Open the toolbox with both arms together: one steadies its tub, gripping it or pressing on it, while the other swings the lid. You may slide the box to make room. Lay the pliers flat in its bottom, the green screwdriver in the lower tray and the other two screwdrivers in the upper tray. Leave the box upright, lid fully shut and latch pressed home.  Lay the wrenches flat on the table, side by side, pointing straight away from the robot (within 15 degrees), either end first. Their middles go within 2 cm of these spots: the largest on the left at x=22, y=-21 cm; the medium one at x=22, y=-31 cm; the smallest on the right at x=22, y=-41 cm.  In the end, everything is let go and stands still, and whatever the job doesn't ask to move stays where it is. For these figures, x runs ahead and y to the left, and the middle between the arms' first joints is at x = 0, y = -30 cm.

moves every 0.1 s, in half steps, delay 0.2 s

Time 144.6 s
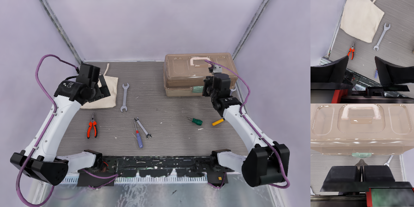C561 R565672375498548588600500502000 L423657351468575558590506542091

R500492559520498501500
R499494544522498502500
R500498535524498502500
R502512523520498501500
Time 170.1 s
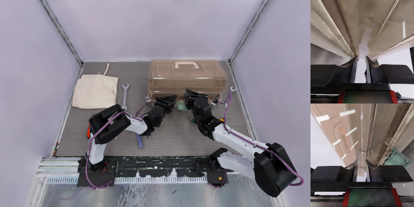C561 R540672366503527596501596473025 L524684365540511591495401515029

R520446513512512498490 L476604484482500536500
R522446514512512498490 L476604484482500536500
R522446514512512498490 L476604486482500536500
R520446513512512500490 L476604486482500536500
R520446513512512498490 L476604486482500536500
R520446513512512498490 L476604484482500536500
R520446513512512498490 L476604484482500536500
R522446514512512498490 L476604484482500536500
R522446514512512498490 L476604486482500536500
R520450513514512498490 L476604486482500536500
R520450513514512498490 L476604486482500536500
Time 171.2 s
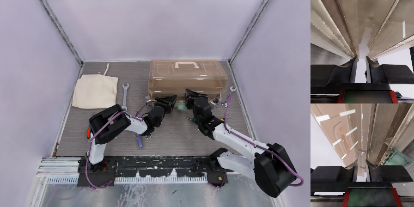C561 R540671367503528596501596472025 L524684365540511591495401515029

R520450513514512498490 L476604484482500536500
R520450513514512498490 L476604484482500536500
R520450513514512498490 L476604484482500536500
R520450513514512498490 L476604486482500536500
R520450513514512498490 L476604486482500536500
R520452511514512498490 L476604484482500536500
R520454511514512498490 L476604484482500536500
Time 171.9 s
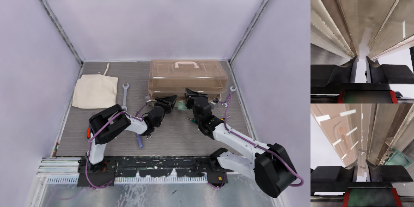C561 R540671367503529596501596471025 L524684365540511591495401515029

R518456511514510500490 L476604484482500536500
R518456511516510501490 L476604486482500536500
R520442524500506502490 L476604486482500536500
R520428538483504503490 L476604484482500536500
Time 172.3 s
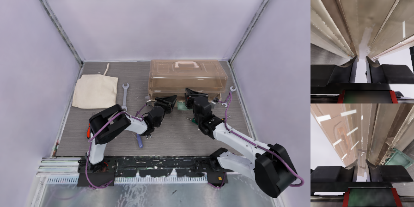C561 R540671367504529596501596471025 L524684365540511591495401515029

R520412552469502503490 L476604484482500536500
R517414556463502506490 L476604486482500536500
R513422559460504508490 L474604486482500536500
R510430560458506507490 L474602486482498536500
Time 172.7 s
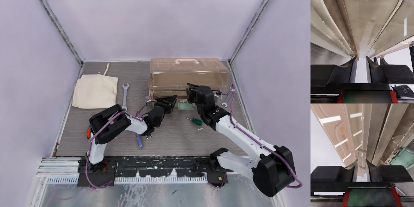C561 R542663371503541591502591459026 L524684365541511591495401515029

R510438562454508509490 L474602486482498536500
R509444566450508510490 L474602486482498536500
R511454569452508508490 L474602486482498536500
R513464569456510509490 L474602488482498536500
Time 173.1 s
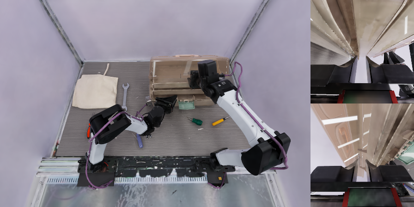C561 R542652380502563578503578437026 L524684365541511590495401515029

R503476567472510510523 L474602486482498536500
R497484566489510508523 L474602486482498536500
R495490570503510509522 L474602486482498536500
R492510562501508506500 L474602488482498536500
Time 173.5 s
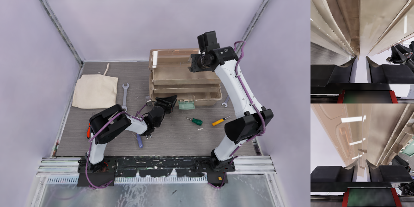C561 R542643391502576565502565424036 L524684365541511590495401515029

R493516566503508505500 L474602488482498536500
R494518572505506505500 L474602486482498536500
R495522580508504503500 L474602486482498536500
R496524588510504504500 L474602486482498536500
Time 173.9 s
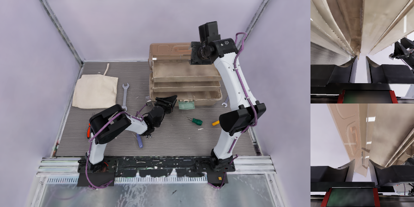C561 R542637400503571570500570429048 L524684365541511590495401515029

R498530589510504504500 L474602486482498536500
R498536587510504504500 L474602486482498536500
R496540562503504505500 L474602486482498536500
R495540542 L474602486482498536500
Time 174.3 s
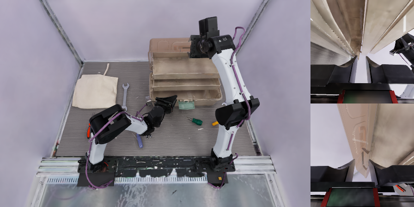C561 R542634411503565576500576435048 L524684365541511590495401515029

R491526505495502505500 L474602486482498536500
R490514476493502505500 L474602488482498536500
R489502454493502505500 L477578490484498534500
R487490431493502505500 L483552493487498532500
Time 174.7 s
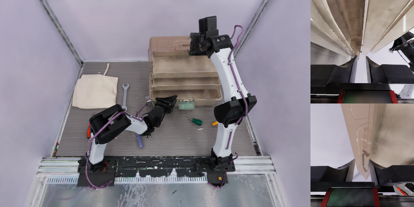C561 R543635415503562578500578438048 L524684365541511590495401515029

R478496409499502504532 L488526496491500531500
R465514395501502504532 L494498499493500529500
R447550380505500505523 L490492486495500528500
R437564380513502506500 L484486473498500522500
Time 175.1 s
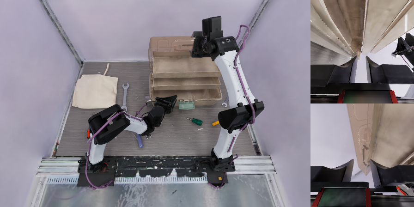C561 R544629406505559580500580440068 L524684365541514590497401516029

R440584397515504509500 L477488456499498516500
R446588418513506510500 L469486440503498509500
R454596444509508510500 L466496438505498505521
R459610455503508509500 L463506443506498501521
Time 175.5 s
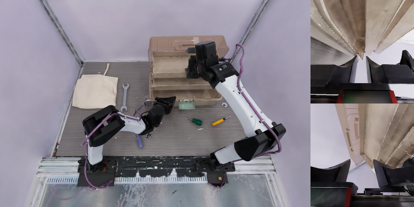C561 R536635385503554584503584446080 L522686363539521590507402520029

R464610462497506508500 L462510461507496497515
R469602465495506507500 L464504470509496493500
R481572479495506507500 L479484482510496489500
R488554486495504507500 L491474490510496489500
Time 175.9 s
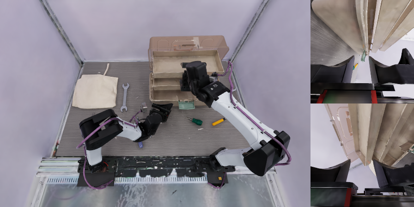C561 R531646377504549587502587451080 L517693354539525589513403522050

R491546490491504505500 L499472496510496489500
R492550489489502502500 L499476496507498493500
R492558487486502502500 L499480496507498493500
R492558485486500502500 L497484493507498495500
